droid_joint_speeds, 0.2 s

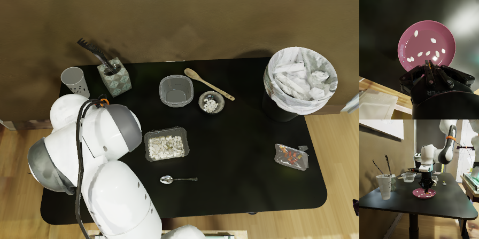R joints 30 38 4 -123 -7 161 -89, 453 315 37, 1 0 -100, -79 -61 -1, 8. Camera 33 -48 1137, 45 0 -89, 1 -100 0

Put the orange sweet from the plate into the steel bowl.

[-0.06, -0.42, 0.08, -0.12, 0.07, -0.31, -0.05, 1.00]
